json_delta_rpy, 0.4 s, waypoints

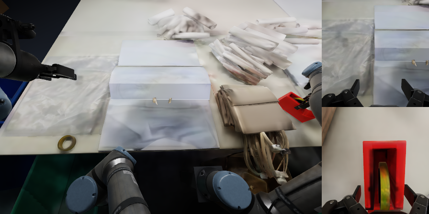R 428 -948 66, 0 0 -100, 60 -80 0, 88. L 375 331 423, 49 -2 -87, -2 -100 1, 87. Camera 74 -7 751, 47 -2 -88, -3 -100 1

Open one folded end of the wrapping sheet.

{"right": {"position": {"x": 6.7, "y": 10.9, "z": 163.9}}}
